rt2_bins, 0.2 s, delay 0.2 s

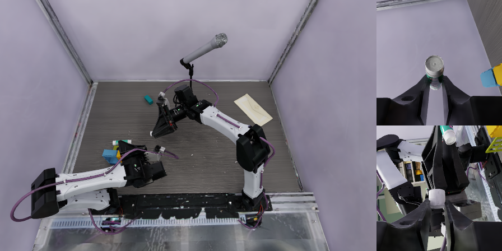R 233 105 256, -37 90 -22, 10 -20 -97, 19. L 204 241 215, 93 34 -16, -18 4 -98, 19. Camera -145 -3 951, 51 -3 -86, -2 -100 2

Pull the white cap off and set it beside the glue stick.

0 128 109 114 106 103 135 255 128 128 127 127 130 127 255
